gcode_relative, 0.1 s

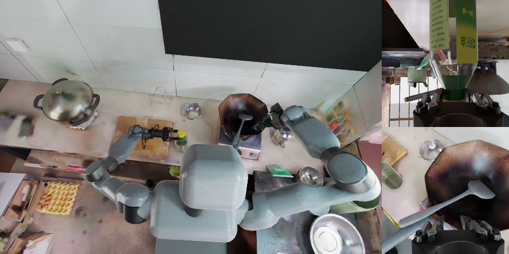R 472 -326 333, 30 31 -90, 63 -78 -5, 36. L 471 95 172, 4 -98 -17, 100 4 0, 42. Camera -96 8 1368, 47 2 -88, 5 -100 0

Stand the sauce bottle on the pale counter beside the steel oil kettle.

T1 G91 G1 X0.2 Y4.5 Z-0.7 A0.2 B-0.1 C0.6 S36.3
T2 G91 G1 X0.0 Y0.0 Z0.0 A0.0 B0.0 C0.0 S0.0
